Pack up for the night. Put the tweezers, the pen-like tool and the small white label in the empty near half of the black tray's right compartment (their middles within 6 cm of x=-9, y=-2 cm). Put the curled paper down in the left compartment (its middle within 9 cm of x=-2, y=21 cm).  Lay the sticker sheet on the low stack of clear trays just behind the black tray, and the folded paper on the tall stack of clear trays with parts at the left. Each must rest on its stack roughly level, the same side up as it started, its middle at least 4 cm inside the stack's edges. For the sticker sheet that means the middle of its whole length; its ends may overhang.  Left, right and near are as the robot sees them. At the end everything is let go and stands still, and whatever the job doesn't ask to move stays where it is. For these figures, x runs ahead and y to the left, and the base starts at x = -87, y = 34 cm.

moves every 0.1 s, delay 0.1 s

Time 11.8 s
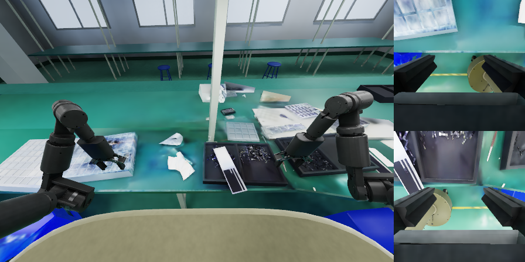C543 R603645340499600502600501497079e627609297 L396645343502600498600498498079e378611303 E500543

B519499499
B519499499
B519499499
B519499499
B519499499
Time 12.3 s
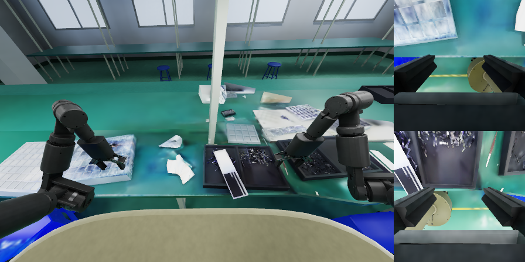C543 R603646343499600502600501499079e628610300 L396646342502600498600498500079e379612302 E500543

B519499499
B519499499
B519500500
B519500499
B519500499
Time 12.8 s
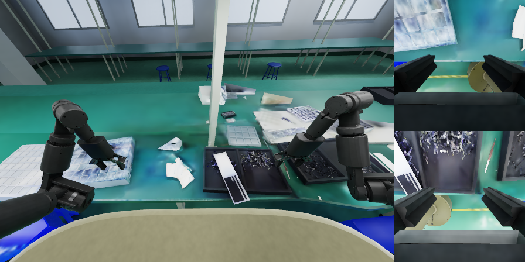C543 R602644336499600502600501496079e627607292 L396644340502600498600498497079e377609300 E500543

B519499499
B519499499
B519499499
B519499499
B519499499
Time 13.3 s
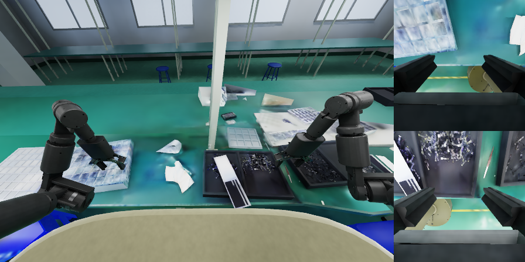C543 R602643340499600502600501497079e626607297 L395643341502600498600498499079e377609301 E500543

B519499499
B519499499
B519499499
B519500499
B519500499
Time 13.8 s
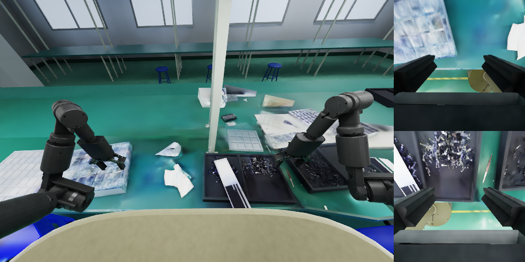C543 R605646336499600502600501499079e630609293 L398646334502600498600498500079e381611293 E500543

B520500499
B520499499
B519499499
B519499499
B519499499
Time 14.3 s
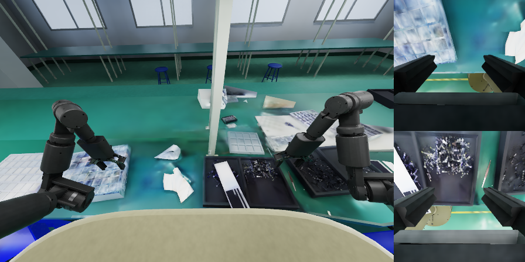C543 R601643340499600502600501498079e626606297 L394643339502600498600498500079e377608298 E500543

B519499499
B519499499
B519499499
B519499499
B519499499
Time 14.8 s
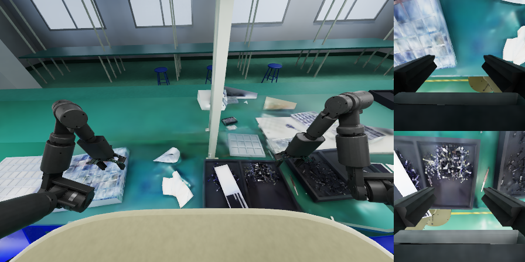C543 R601646343499600502600501498079e626610300 L395646342502600498600498500079e377612302 E500543

B519500499
B514500500
B509500500
hold
hold
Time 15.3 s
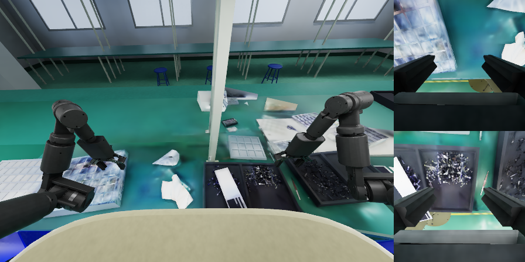C543 R609644336499600502600501498079e634608293 L402644335502600498600498500079e385610295 E500543

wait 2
R490506508503495500486
R480512515507491500486
R470517520510487500469
R464521524511484500481e497508493
R461522525511483500469e498507493
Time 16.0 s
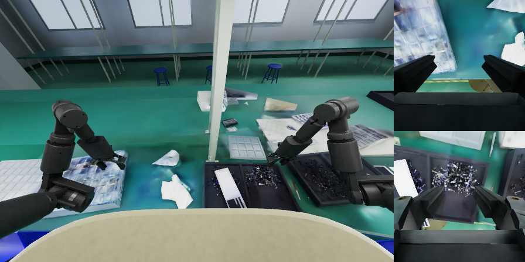C543 R597651345497599515598500517041e631612291 L402644335502600498600498500079e385610295 E500543

R459522525512483500482
R455524524515481497487
R452525523517478495500
R449524519519476494500
R447524515520475493500
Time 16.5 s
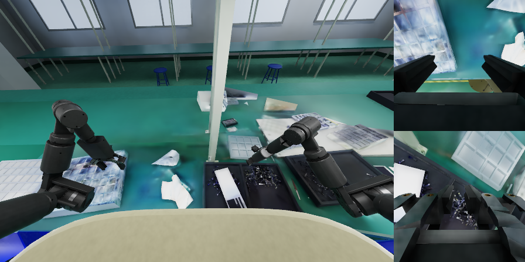C543 R572664358492591542583483553020e628618284 L402644335502600498600498500079e385610295 E500543

R447521504522475490500e498513482
R449517496524475487500e499512481
R460513478522477486500
R471509462521481486500
R482506449520484486500
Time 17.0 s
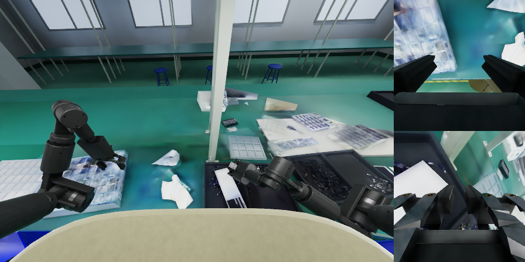C543 R549672351486569571546441566020e627625272 L402644335502600498600498500079e385610295 E500543

R490504440518485486500e514502484
R498502437515488488500e512492507
R503499439514490489500
R506498439511492490500
R509498437509495492500
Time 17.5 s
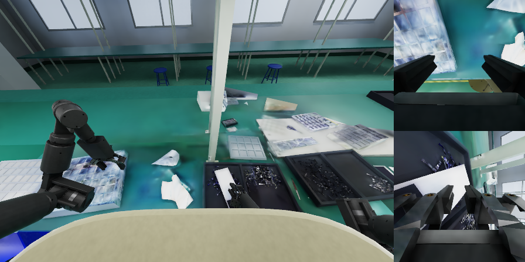C543 R547672321482551584519418554020e631628262 L402644335502600498600498500079e385610295 E500543

R511498437509496493500
R512498436508495492500e497508471
R512497436508495492500e495507472
R511496437509495493500
R511498441508496493500
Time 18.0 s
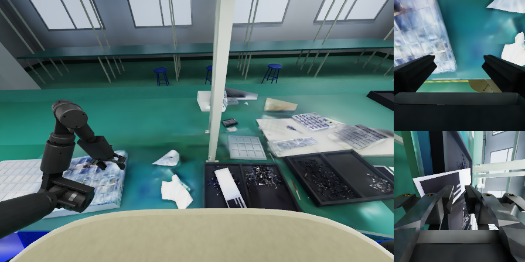C543 R554670284480538590500408539020e630633242 L402644335502600498600498500079e385610295 E500543

R511499445507496494500
R506512466508497497500
R502524485508499499500
R500522496506500500500
R499518501505500500500
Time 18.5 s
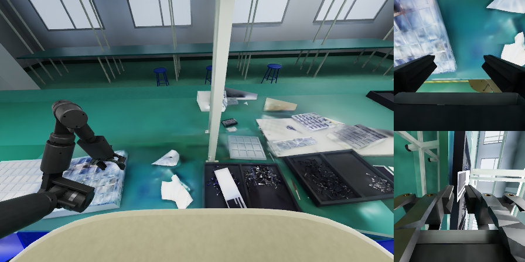C543 R557678268479527594494404526020e627635229 L402644335502600498600498500079e385610295 E500543

R499509502
hold
hold
hold
R498501511
R496501522
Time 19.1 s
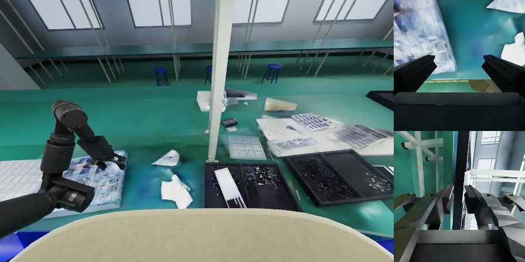C543 R556680270479524595494403523020e625635229 L402644335502600498600498500079e385610295 E500543

R496500522500500501500
R496501519
R498501510500499500479
R500500502500499500479
R500500500500500500489
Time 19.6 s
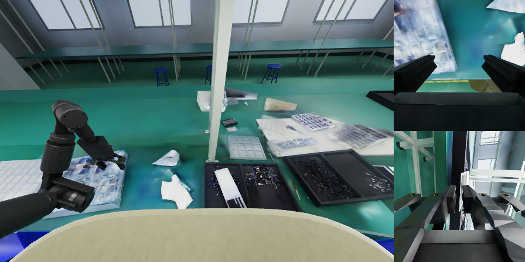C543 R555680278478523595494403523002e626635234 L402644335502600498600498500079e385610295 E500543

hold
hold
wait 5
R501486500503500500499
R500473500507500501499
R499456501512501503499
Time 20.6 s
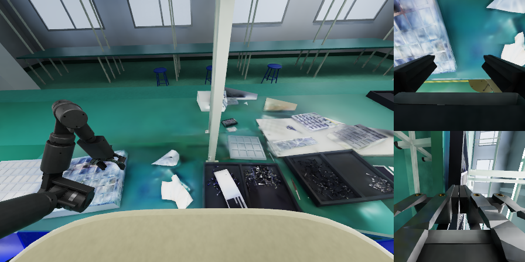C543 R555674278478519596495402518001e626635235 L402644335502600498600498500079e385610295 E500543

R501442501516501503499
R506455516512504503499
R511473532506509502499
R518487548502513500499
R522497558499516500500
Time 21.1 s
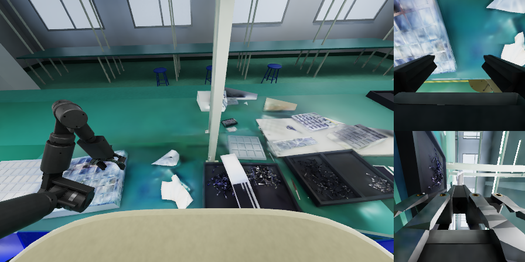C543 R559655290490502599499400501000e624635239 L402644335502600498600498500079e385610295 E500543

R521499561499517500500
R518499561499516500500
R511499562498516501500
R504500564497517501500
R498499564497517501500
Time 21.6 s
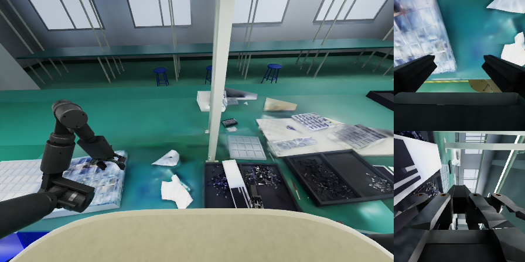C543 R567655324522505597500400506000e613635253 L402644335502600498600498500079e385610295 E500543

R495499563497517502500
R493499563497517502500
R493499564497517502500
R495502560497517502500
R497505555497517502500
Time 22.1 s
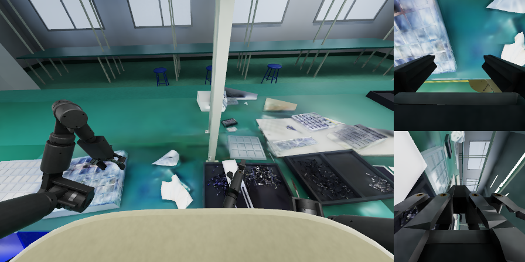C543 R565656359553511584505401510000e589630268 L402644335502600498600498500079e385610295 E500543

R503515543493510505500
R508524534489502508500
R511530523489500508500
R511531515491500507500
R507526508493500505500
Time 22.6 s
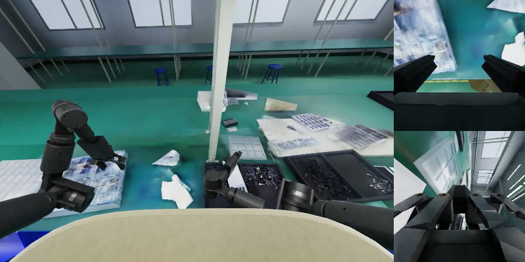C543 R569669375557531576518405526000e578622277 L402644335502600498600498500079e385610295 E500543

R503520503495500504500e504497507
R501512501496500504514e506498507
R500504501495500504510
R500504500493500505515
R500505499491500507507
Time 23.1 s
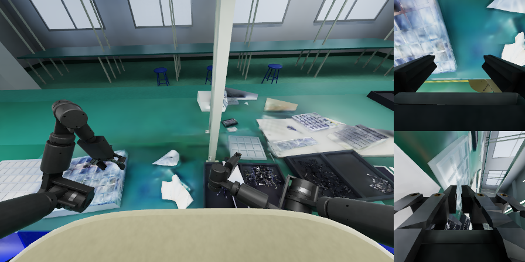C543 R570675376554544572525410536010e583621281 L402644335502600498600498500079e385610295 E500543

R500506498486501510510
R499507498483501513507
R499506499487501512507
R500504499490501508500
R500502499495500504500
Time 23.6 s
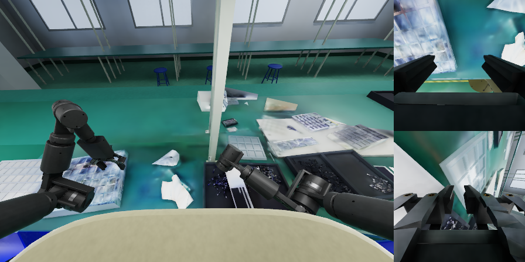C543 R569678376545568558540427555018e588620285 L402644335502600498600498500079e385610295 E500543

hold
hold
hold
hold
R494494493
R489488486
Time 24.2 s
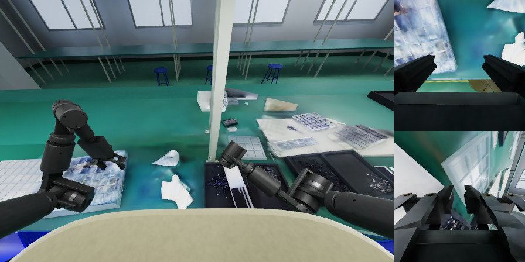C543 R569677374543570556541429557019e590620285 L402644335502600498600498500079e385610295 E500543

R490483484
R494480484
R518487488502494500500
R541494491504488500500
R545499482506486500500
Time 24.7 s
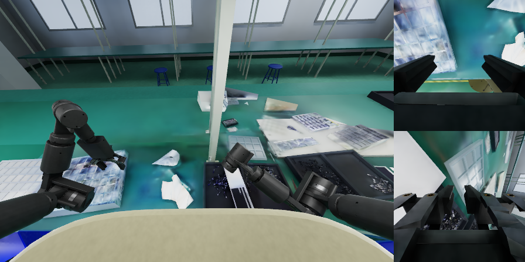C543 R574669367537569562537427558019e601623281 L402644335502600498600498500079e385610295 E500543

R539501473507485500500
R515502459507484499500e567500473
R493503449508483498500e547498474
R479502447508485498500
R470501447507488498500
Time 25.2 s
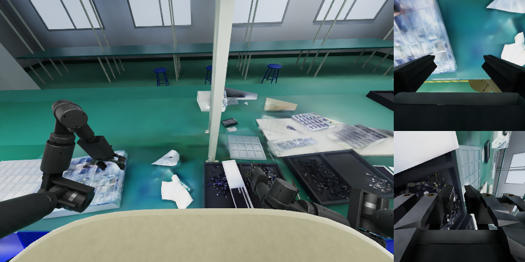C543 R577671344517559579520419556019e630626269 L403644335502600498600498499079e385610295 E500543

R472498447508488497500
R475498445508489497500
R480499442507491497500
R482499439507491498500
R483499439508491498500e483516475
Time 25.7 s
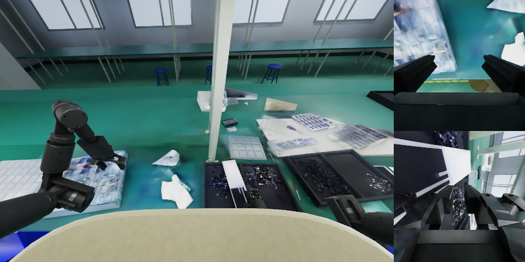C543 R564669314502545589505411545019e626629263 L402644335502600498600498500079e385610295 E500543

R484500439508492498500e479515474
R485500443508492498500
R486502447508493498500
R490514468508496499500
R494525486508498500500
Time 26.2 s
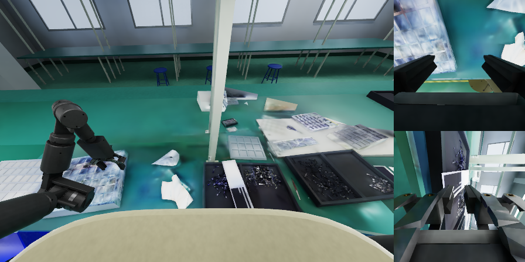C543 R558672286492531595497405531019e619636249 L402644335502600498600498500079e385610295 E500543

R498523496506499500500
R499518501504500500500
R499509502
hold
hold
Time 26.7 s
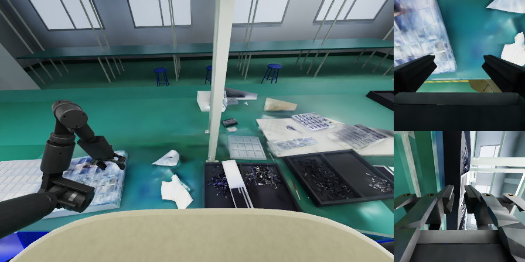C543 R557679287492524597497403524019e616637244 L402644335502600498600498500079e385610295 E500543

hold
R500500501
R500500502
R500500502
R500500502
R500500503
R500500503
R500500502
R500500502
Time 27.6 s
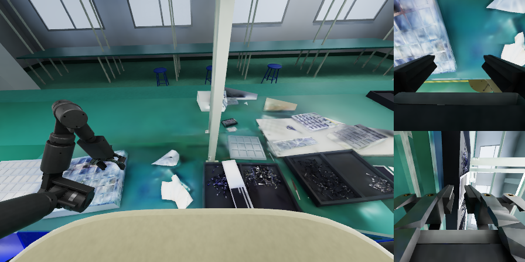C543 R557679288492524597497403524019e616637245 L402644335502600498600498500079e385610295 E500543

R500500502
R500500502
R500501503
R500501503
R500500502
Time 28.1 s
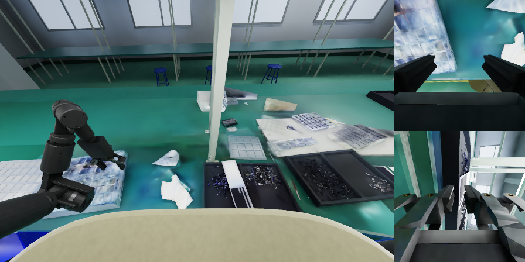C543 R557679289492524597497403524019e616637245 L402644335502600498600498500079e385610295 E500543

R500500502
R500500503
R500500503
R500500502
R500500502
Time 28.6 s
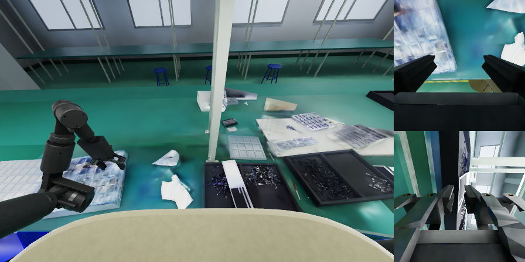C543 R557679290492524597497403524019e616637246 L402644335502600498600498500079e385610295 E500543

R500500503
R500500503
R500500502
R500500502
R500500503
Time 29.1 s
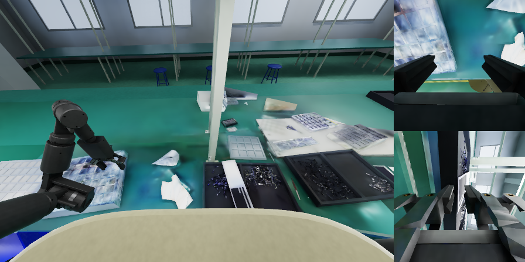C543 R557679291492524597497403524019e617637247 L402644335502600498600498500079e385610295 E500543

R500500502
R500500502
R500500502
R500501502
R500501502
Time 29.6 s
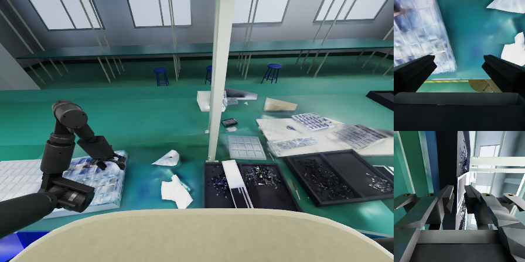C543 R556679292492524597497403524019e617636248 L402644335502600498600498500079e385610295 E500543

R500500502
R500500502
R500500502
R500500502
R500500502
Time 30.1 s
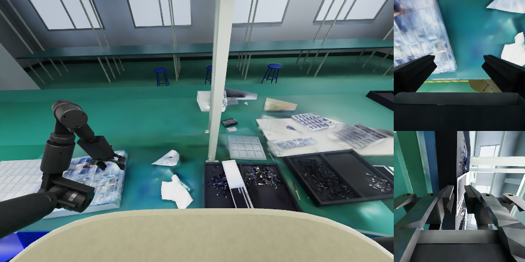C543 R556679293492524597497403524019e617636248 L402644335502600498600498500079e385610295 E500543

R500500502
R500500503
R500500500
R500500500
hold
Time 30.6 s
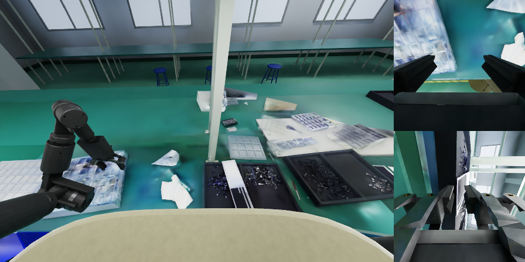C543 R556679293492525597497403524019e617636249 L402644335502600498600498500079e385610295 E500543

hold
R500500499
R500500497
R500500498500500500480
R500500499500500500480
R500500500500500500489
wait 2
